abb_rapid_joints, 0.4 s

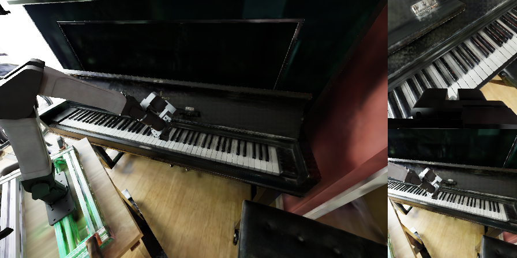R joints -8 113 71 -16 0 0, 431 -61 34, 51 -8 -86, -13 -99 1, 0. Camera 229 -495 537, 48 54 -69, 72 -69 -4
MoveAbsJ [-7.9,113.5,70.9,-16.1,0.3,-0.4], vmax, fine, tool0;
g_MoveTo 0.0;

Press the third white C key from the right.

MoveAbsJ [-7.9,114.0,69.8,-16.3,0.2,-0.4], vmax, fine, tool0;
